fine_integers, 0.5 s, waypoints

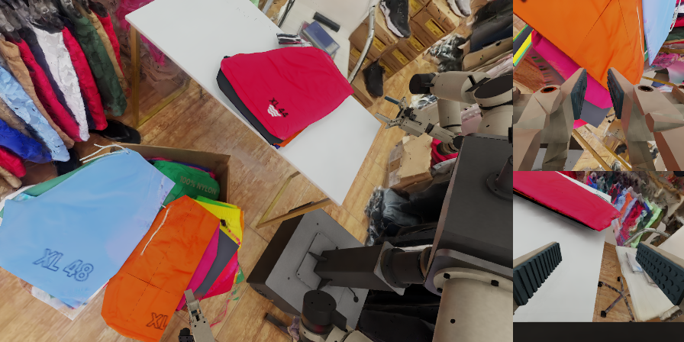R 222 -450 285, 94 1 -34, 13 -93 34, 76. L 355 476 69, 55 -44 -71, 59 -40 70, 22. Camera 516 493 914, -9 -49 -87, -75 -53 38
22202,-45007,28482,23724,4555,16772,7560,35518,47599,6914,21298,11031,4090,2221

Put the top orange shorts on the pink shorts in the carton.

22202,-45007,28483,23724,4555,16772,7560,31791,34027,7137,16272,15444,193,2222
